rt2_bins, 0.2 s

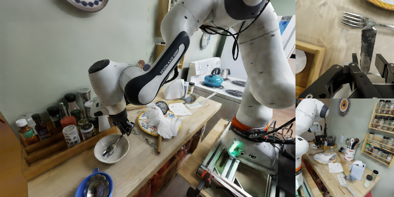R 394 409 61, 6 -26 -96, -97 -26 1, 35. Camera 21 644 473, 62 -63 -46, -70 -72 4

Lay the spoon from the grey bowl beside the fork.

0 128 128 130 128 128 128 254
